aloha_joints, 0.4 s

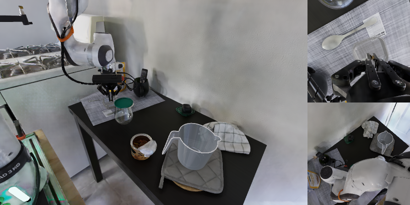R joints 11 23 15 -133 -14 155 -15, 458 240 49, -1 2 -100, -79 62 2, 11. Camera 104 -442 507, 60 58 -54, 71 -70 3
[0.186, 0.403, 0.262, -2.321, -0.249, 2.701, -0.260, 0.12]

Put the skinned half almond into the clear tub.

[0.231, 0.443, 0.215, -2.323, -0.302, 2.747, -0.196, 0.00]
